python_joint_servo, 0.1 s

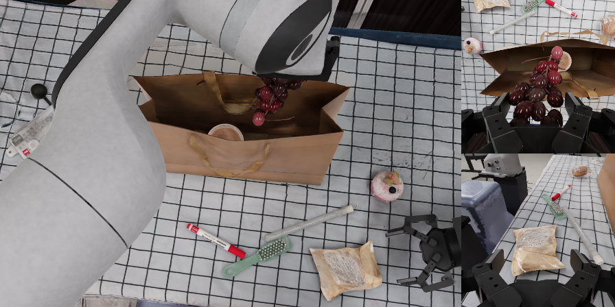R joints 62 -78 -107 -139 -33 103 -149, 312 -301 97, -24 83 -51, 97 26 -2, 85. L joints 5 10 -36 -92 6 99 102, 542 -23 404, 0 0 -100, -5 100 0, 70. Camera 187 18 1095, 29 4 -96, 12 -99 0
right.servo_j([1.077, -1.354, -1.863, -2.421, -0.568, 1.803, -2.606])
right.gripper.move(0.085)
left.servo_j([0.090, 0.171, -0.621, -1.601, 0.105, 1.736, 1.772])
left.gripper.move(0.070)

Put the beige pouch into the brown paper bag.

right.servo_j([1.122, -1.411, -1.896, -2.367, -0.566, 1.734, -2.661])
left.servo_j([0.088, 0.179, -0.622, -1.590, 0.106, 1.732, 1.771])
left.gripper.move(0.030)
